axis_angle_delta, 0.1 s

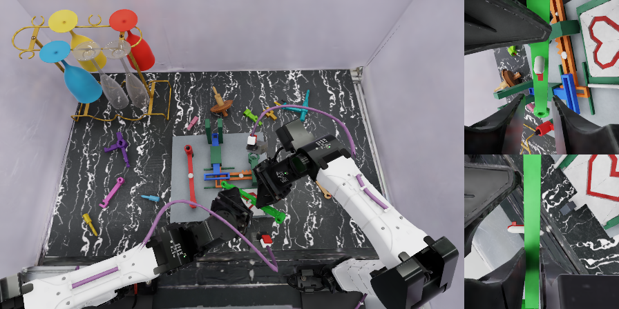R 199 -89 181, -19 65 -74, 53 -56 -63, 14. L 215 -25 176, 54 -62 -57, -60 19 -78, 29. Camera 73 -3 839, 37 -2 -93, -2 -100 1

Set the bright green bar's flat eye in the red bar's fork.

right position: 0.0 0.0 0.0; rotation: -0.81 -0.58 0.04 0.1; gripper: 0.0
left position: 0.6 -0.6 -1.0; rotation: 0.80 0.35 0.49 3.0; gripper: 2.8
